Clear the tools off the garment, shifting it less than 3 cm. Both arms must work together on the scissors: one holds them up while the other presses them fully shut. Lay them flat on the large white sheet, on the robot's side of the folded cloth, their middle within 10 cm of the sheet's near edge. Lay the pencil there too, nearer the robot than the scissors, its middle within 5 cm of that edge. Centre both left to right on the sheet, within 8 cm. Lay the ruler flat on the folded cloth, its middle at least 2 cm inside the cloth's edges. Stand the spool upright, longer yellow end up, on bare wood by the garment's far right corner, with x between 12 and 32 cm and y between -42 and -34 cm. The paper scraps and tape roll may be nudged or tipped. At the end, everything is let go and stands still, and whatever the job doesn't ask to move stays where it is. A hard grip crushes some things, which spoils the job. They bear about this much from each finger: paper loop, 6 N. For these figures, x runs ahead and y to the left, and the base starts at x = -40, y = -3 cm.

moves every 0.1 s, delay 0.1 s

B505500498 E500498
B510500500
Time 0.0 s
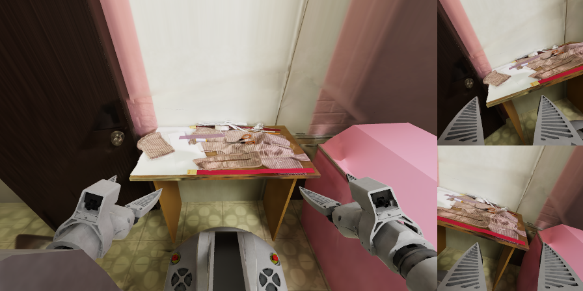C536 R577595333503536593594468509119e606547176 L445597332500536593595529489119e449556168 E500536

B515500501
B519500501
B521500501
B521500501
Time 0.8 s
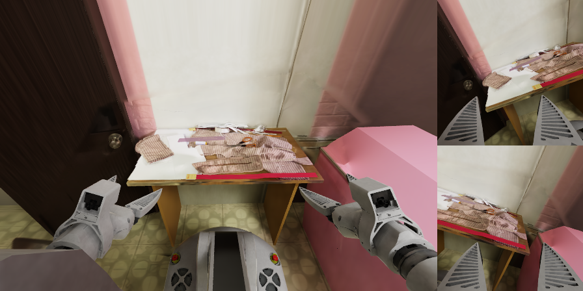C536 R574596339503536593594468509119e602548181 L442597338500536593595529489119e446557173 E500536

B522500502
B522500502
B522500502
B522500502
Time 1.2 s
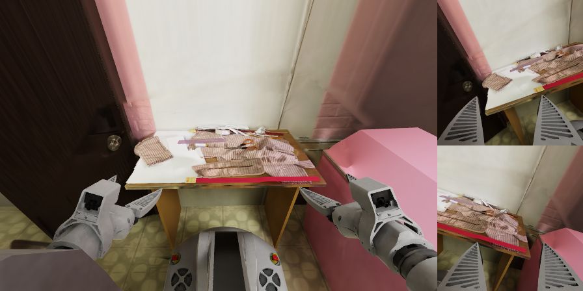C535 R574596340504536593595468508119e602547182 L442597339500536593595529489119e446557174 E500536

B522500502
B522500502
B522500502
B522501502
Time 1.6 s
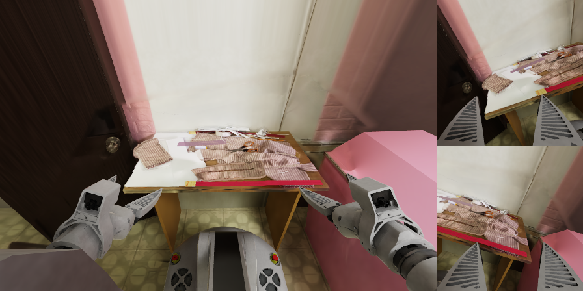C534 R577592341503536593594468509119e606543184 L445593340499536593595529489119e449553175 E500536

B521501502
B521501502
B521501502
B522501502
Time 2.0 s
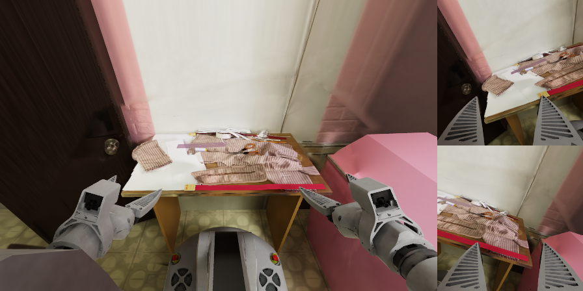C535 R574596338503536593594468509119e602547181 L441597338500536593595529489119e446557173 E500536

B522501502
B522501502
B522501502
B522501502
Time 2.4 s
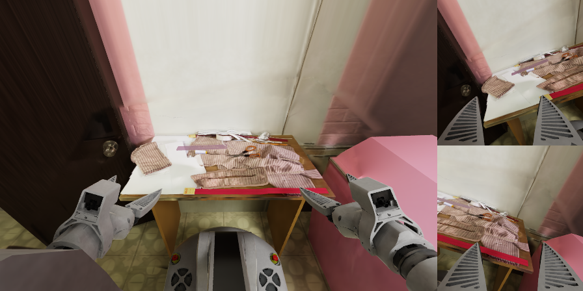C535 R576597339503536593594468509119e606549181 L444599337499536593595529489119e449558172 E500536

B522501502
B522502502
B522502502
B522502502
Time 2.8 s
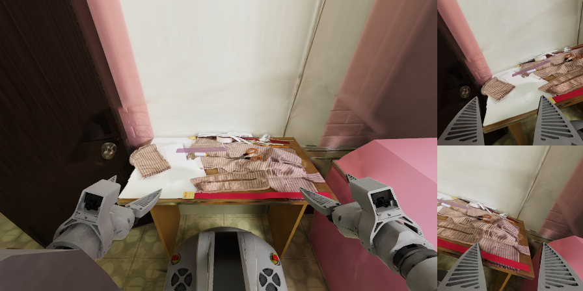C535 R573597338504536593595468508119e601549180 L441598338500536593595529488119e444558173 E500536

B522502502
B522502502
B522502502
B522502502
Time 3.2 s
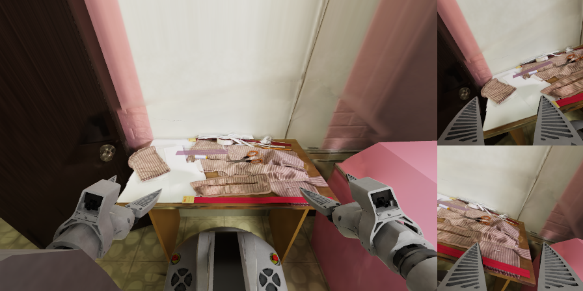C536 R572596336504536593595468508119e600548178 L440598335500536593595529489119e443558171 E500536

B521502502
B521502502
B521501502
B522501502
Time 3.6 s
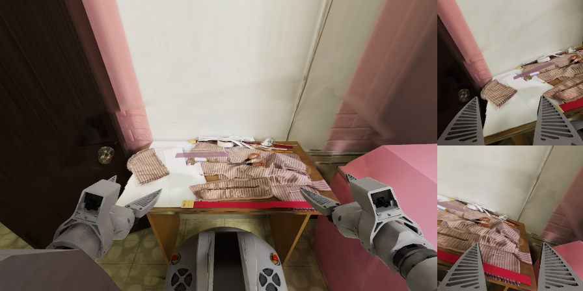C535 R575598340504536593594468508119e603549183 L443599339500536593595529489119e447559175 E500536

B522501502
B522502501
B522502502
B522502502
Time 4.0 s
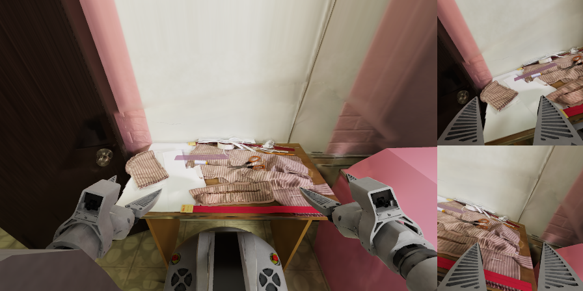C535 R573596338504536593594468508119e601548181 L440598338500536593595529489119e444557173 E500536

B522502502
B522502502
B522502502
B522502502
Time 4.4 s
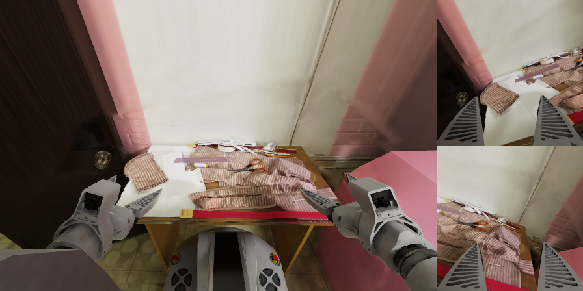C536 R575594338503536593594468509119e604546180 L443596337500536593595529489119e447555172 E500536

B522502502
B522502502
B522502502
B522502502
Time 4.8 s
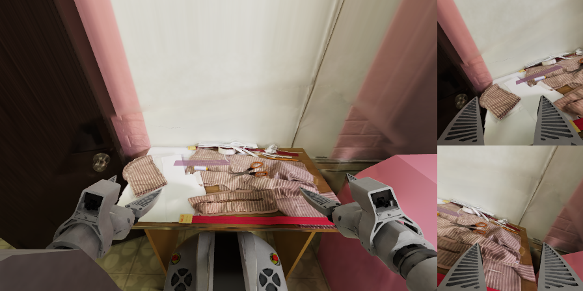C536 R573597338505536593595468508119e599548180 L440598339501536593595529488119e443558174 E500536

B522501502
B522501502
B522501502
B522502502
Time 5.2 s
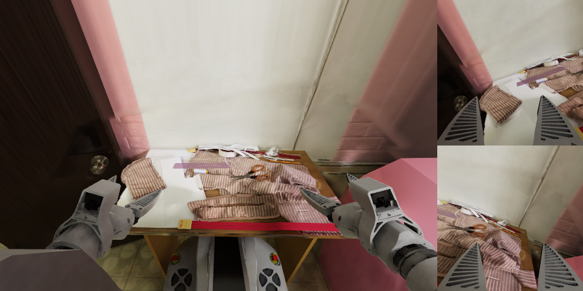C535 R577592338504536593595468508119e604544180 L444594338501536593595529488119e447553173 E500536

B521502502
B521502502
B521502501
B522502502
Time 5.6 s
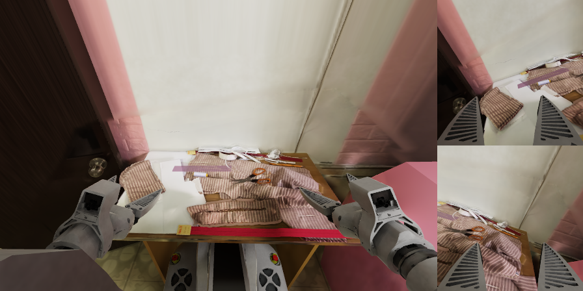C535 R577592339503536593594468509119e606544181 L445594338500536593595529489119e449553173 E500536

B522502502
B522502502
B517502501
B512502501
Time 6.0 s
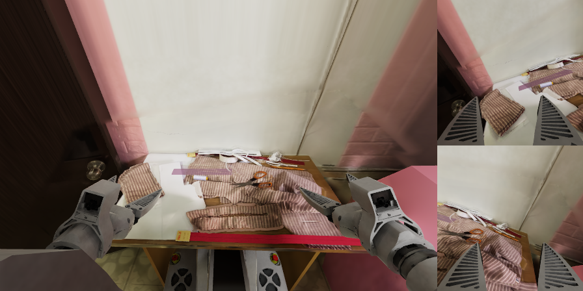C535 R575594340504536593594468509119e603546182 L443596340500536593595529489119e447555174 E500536

B507502501
hold
hold
hold
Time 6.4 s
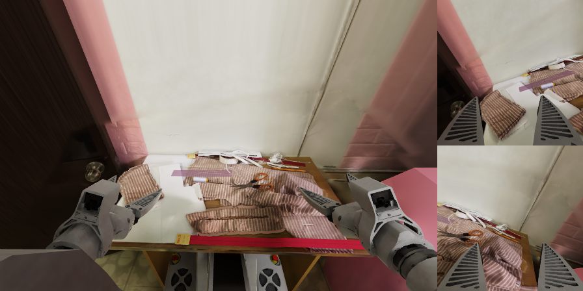C535 R574594340504536593595468508119e601547183 L442596340501536593595529488119e443557177 E500536

hold
R500503511495494497491 L511503509497507502495
R500507522490488494491 L521507517493514505495
R499507526489486492487 L525504524493517506491
R499505528489486492492 L525501526494517506493
R501505529489486491487 L525500526494517506491
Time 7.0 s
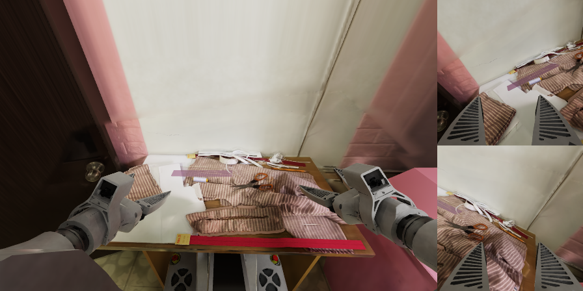C535 R574598347493549587589464527102e610554195 L450601345516547587589531467109e431569188 E500536

R502504530490486491491 L524500526494517506494
R502504530490486491486 L522502526495517507491
R502504529489486491491 L521502527495517507494
R502504529489486491487 L523503526494517506491
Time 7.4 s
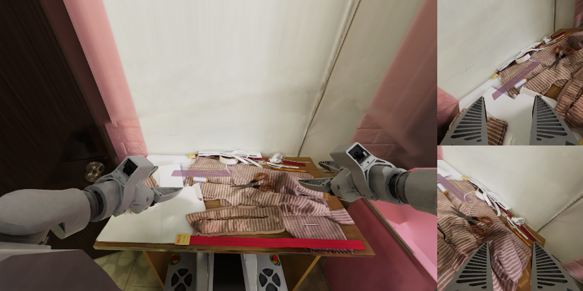C535 R574601357483564575578462550082e624555222 L461603353532557576575533443097e411580216 E500536

R502503530489486491491 L523502525493517506494
R502504529489486491486 L522502525493517507491
R501503529490485492491 L520502527494516507494
R501504529490485492487 L519501528494516507491
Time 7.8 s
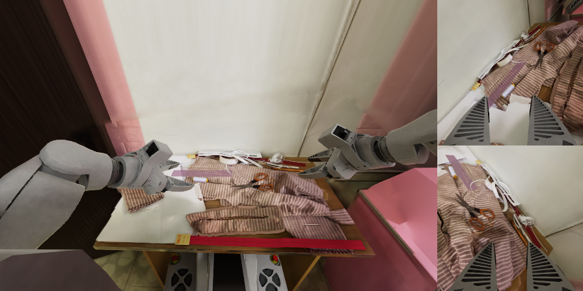C535 R574605368477577559561465571062e632542246 L472607361544568559556530423085e397576247 E500536

R501502531490486491492 L519501527494516506494
R502490543490484491487e485529579 L518498529495516506491
R502485553488480489491e476531595 L519499529495517506494e492456564
R497485558485476487486e467525608 L519497530495516506492e496451564
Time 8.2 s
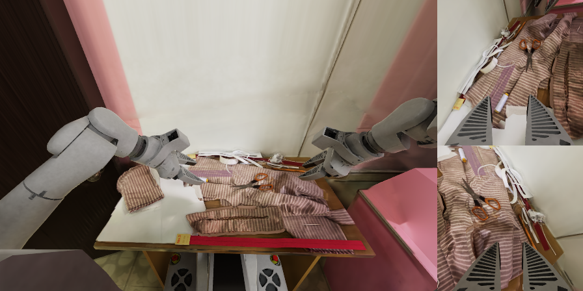C535 R577613370476585547551470580042e631542258 L483612368551577538533523408073e394566274 E500536

R490484560482472486491e459513620 L512494535496515507494
R486484560480469483487e453497628 L516493534496516506491
R486483558479465480491e452468631 L521493533496516505494
R490489558482468480494e451461620 L520494529496515505491e527462552
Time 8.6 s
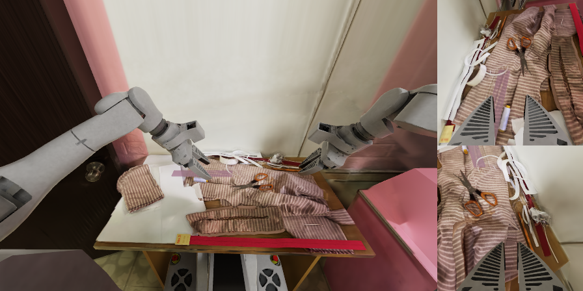C535 R577618378471590534541480589022e626550272 L491616376551585516508514401062e398551297 E500536

R500493558486472479500e453458606 L516495524496514504494e524456544
R509491554491478480500e458458586 L509490522498510503500
R513490545496485484500e470464560 L506495518501504501500
R509489535501493491500e483475533 L506504509
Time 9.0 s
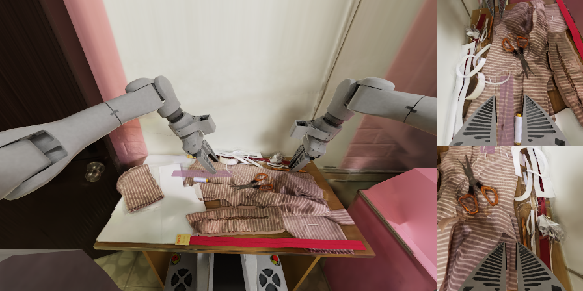C535 R575625388478597512517492598019e616546296 L497617383548588503490508401054e407539312 E500536

R501494522503498498500 L504511503500501500500e503490506
R498505508 L503511501e503486506
R498508503 L498502508
R498509500e501494501 L499501506
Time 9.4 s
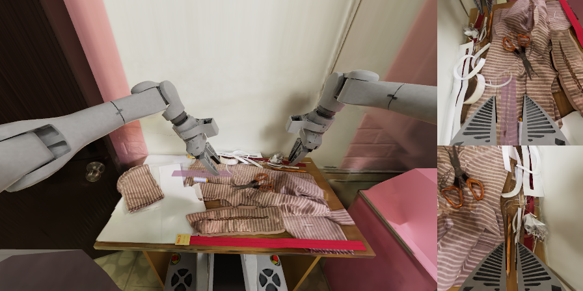C535 R576624395483598513513489599019e612541303 L499621384548588502489508401054e409536315 E500536

R499507500e502491501 L500504501499501500500
R500498507 L501504500e502486505
R500500505 L502503501e501483505
R499503502 L498497508
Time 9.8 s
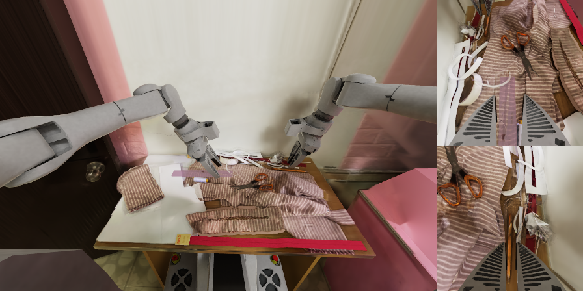C535 R576627395483598513512489599019e612540303 L499624383548588500488507401054e410534316 E500536

R499505501 L499499506
R498504500e502493501
R498502499e502492501 Le500491502
R499493506 Le500491502
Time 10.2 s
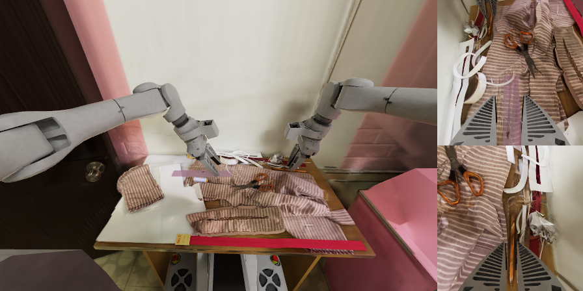C535 R576630395483598512512490599019e612540304 L499624385548588501488507401054e410532317 E500536

R499496503 L498495504
R499498501 L499497502
R499498501 L499498501
hold
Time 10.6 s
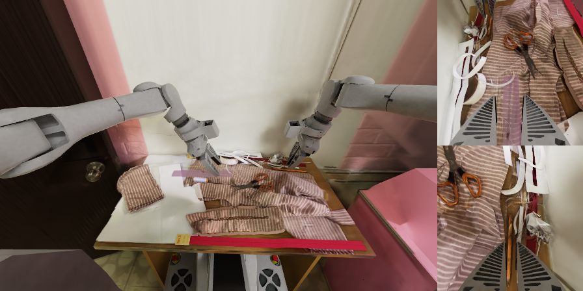C535 R576629396483598513512490599019e612538304 L499624385548588501488508401054e410530317 E500536

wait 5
L500503499
L500505499
L501506498
L501506498e502494502
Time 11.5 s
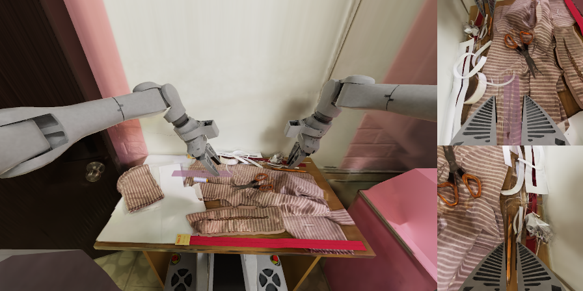C535 R576629396482598513513489599019e612538304 L499625385548588502488508401054e410530317 E500536

L501507498500501501500e502492503
L499501504
L500502502
L501504500
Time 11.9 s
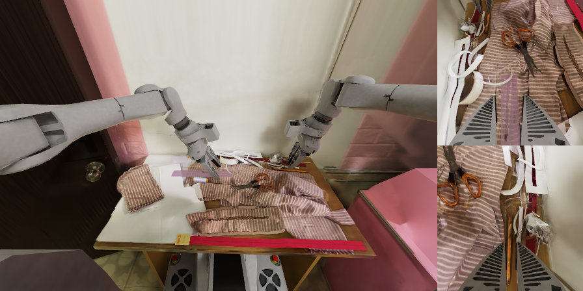C535 R576629396482598513513489599019e612538304 L499627384547588501488508401054e411529318 E500536

L501505500
L500506499e502495502
L500506499e502494502
L499500504
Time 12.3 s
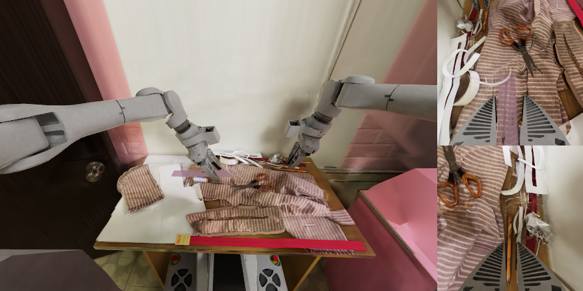C535 R576629396482598513513489599019e612538304 L500629384547588500487507401054e411528318 E500536

L499502503
L500504501
L500505501
L500505500
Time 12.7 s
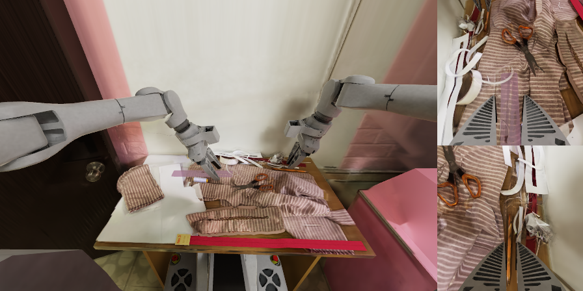C535 R576629396482598513513489599019e612538304 L499629385547588501487508401054e411527318 E500536

L500504499
L500503499e502494502
L500500500
L500500500
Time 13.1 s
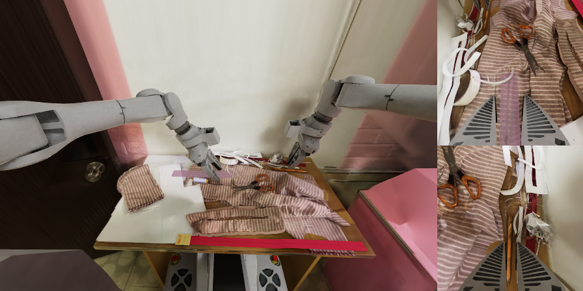C535 R576629396482598513513489599019e612538304 L500630384547588501487508401054e412527319 E500536

hold
L500502499
L499503499
L498503500
L498503500499499500495
L499502500499500500495
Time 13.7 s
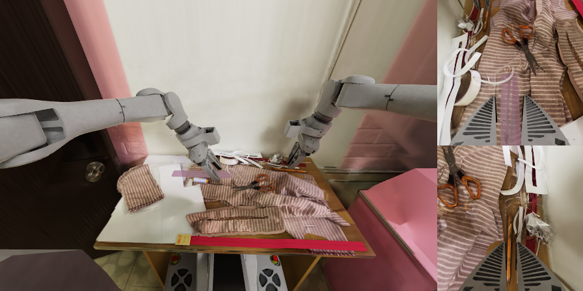C535 R576629396482598513513489599019e612538304 L500630384547588501488508401053e412526319 E500536

L499502500500500500492
L499501500500500500492
L499501500500500500492
L499502500500500500492
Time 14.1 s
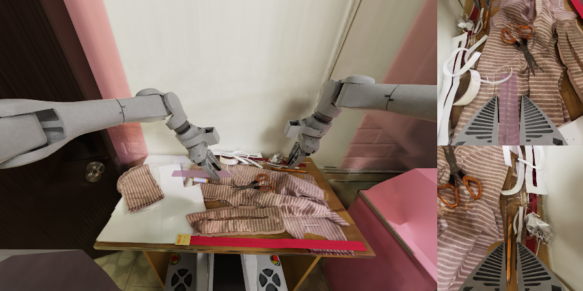C535 R576629396482598513513489599019e612538304 L500630384547588501488508401044e412526319 E500536

L499502500500500500492
L499501501500500500492
L499501501500500500495
L499502500500500500492
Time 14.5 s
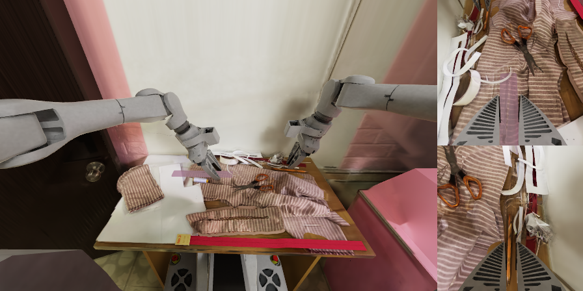C535 R576629396482598513513489599019e612538304 L500630384548588501487508401036e412526319 E500536

L499502500500500500492
L499502500500500500495
L499502500500500500495
L494498501500500500506
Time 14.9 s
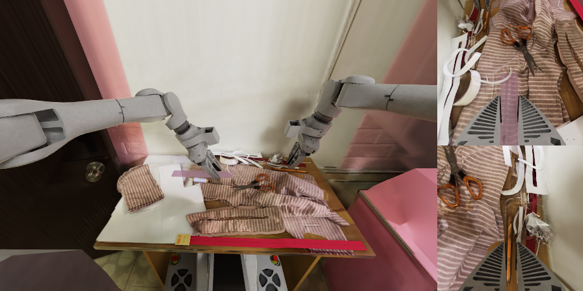C535 R576629396482598513513489599019e612538304 L500630384548588501487508401035e411526318 E500536

L489494501
L483486502
L482479504
L489484505
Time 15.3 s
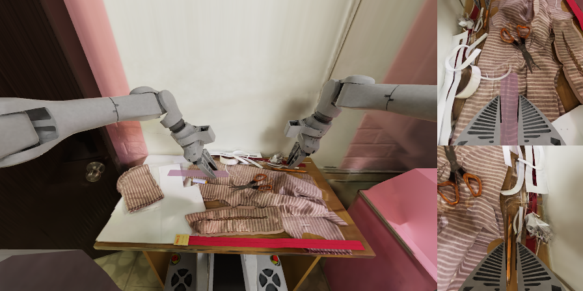C535 R576629396482598513513489599019e612538304 L495628384547588500488507401035e409525317 E500536

L497492503
L501497501
L501497501
L501497501
L501497501
L501498501
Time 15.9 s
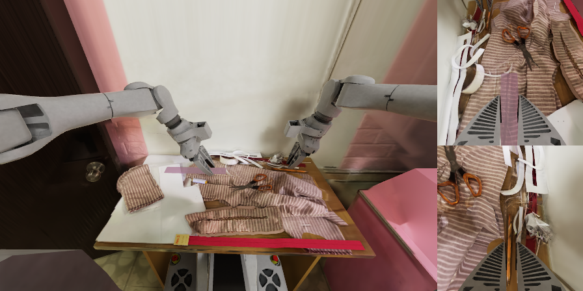C535 R576629396482598513513489599019e612538304 L493625385548588501488507401035e408523317 E500536

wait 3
R500502500
R500504500
R500506500500501500500
R500506499
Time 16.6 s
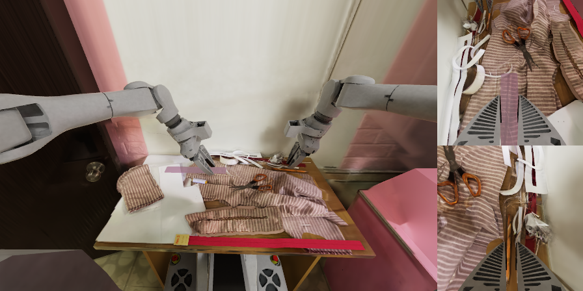C535 R576629396482598513513489599019e612538304 L493625385548588501487508401035e408523317 E500536

R500507498500501500495
R500507498500501500495e501495500
R501507498e501494501
R501500504
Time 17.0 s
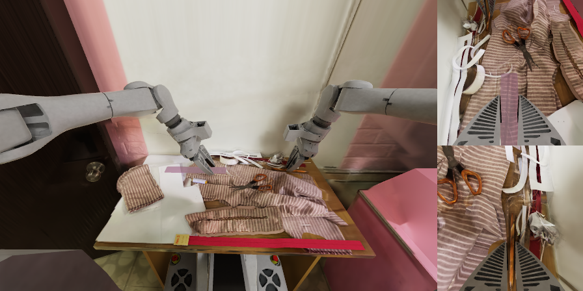C535 R576632395482598513513489599013e613538303 L493625385548588501487508401035e408523317 E500536

R500502502
R500504500
R500505499
R500506498
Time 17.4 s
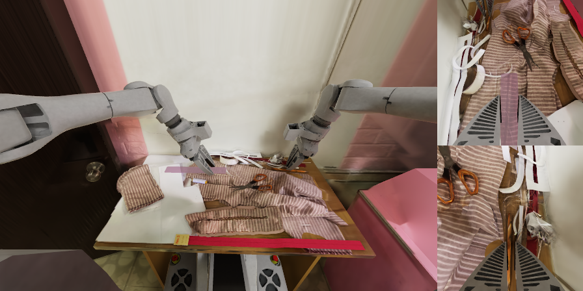C535 R576632396482597514514488598013e613538304 L493625385548588501487508401035e408523317 E500536

R500506498
R500507498
R500507498
R500506498e500496502
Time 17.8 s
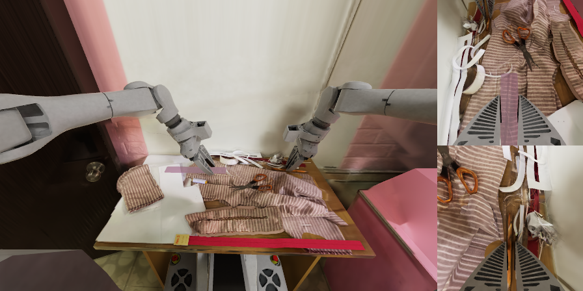C535 R576634396482597514514488598013e613538304 L493625385548588501487508401035e408523317 E500536

R500506499e500495502
R500500500500500500500
R500500500
R502506497
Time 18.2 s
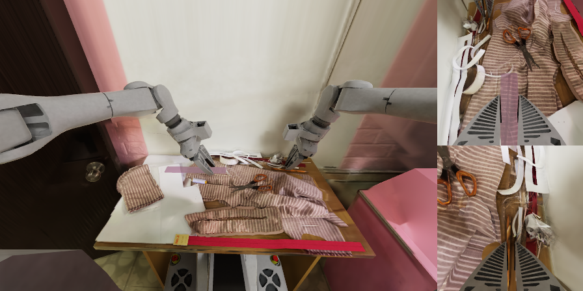C535 R575633397481597515513488598013e613538304 L493625385548588501487508401035e408523317 E500536

R502503499
R502502500
R502502500
R502502500500501500495
R502502500500501500495
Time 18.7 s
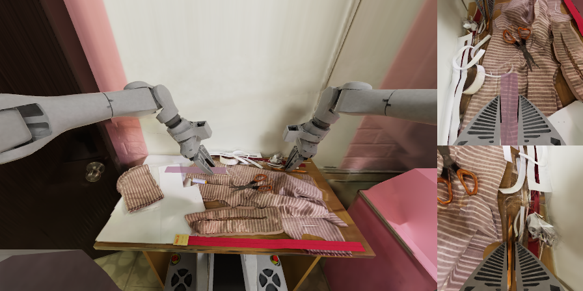C535 R575634396482597514513488598011e613538303 L493625385548588501487508401035e408523317 E500536

R501501500500500500495e500496502
R500500500500500500495e500495502
R499497502
hold
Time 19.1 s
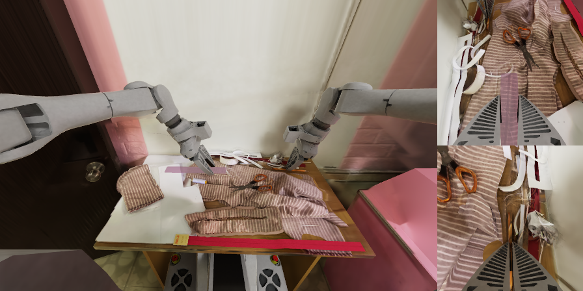C535 R576634396482597515514488598002e613537304 L493625385548588501487508401035e408523317 E500536

hold
R500494499499500500506
R500489499
R498477498
R497468495
